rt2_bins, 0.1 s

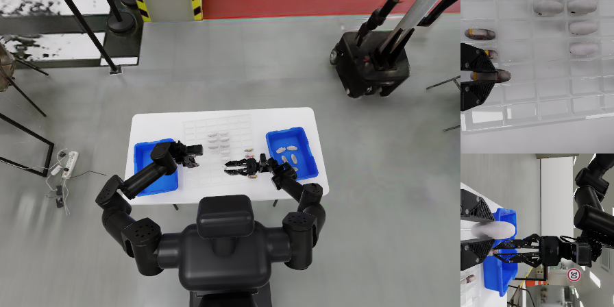R 383 -16 163, -1 100 1, 100 1 0, 22. L 434 169 115, 0 -24 -97, -100 3 -1, 12. Camera 6 -22 1328, 37 -2 -93, -5 -100 0

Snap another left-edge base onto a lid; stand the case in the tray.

0 128 128 128 128 128 128 255 124 123 133 114 129 128 255
